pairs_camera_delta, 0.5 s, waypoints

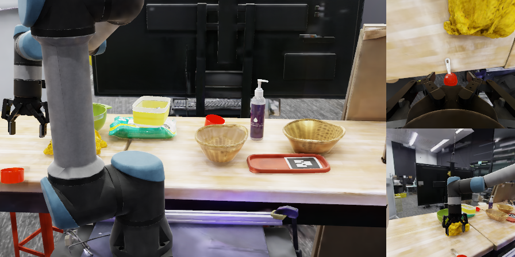R -475 15 1261, -6 99 12, 99 8 -15, 85. Camera 563, 0 -94 -35

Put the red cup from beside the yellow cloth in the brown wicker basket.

position x=-19 y=+50 z=-69 rotation rx=+1.1 ry=-7.0 rz=-4.0 grip=+1
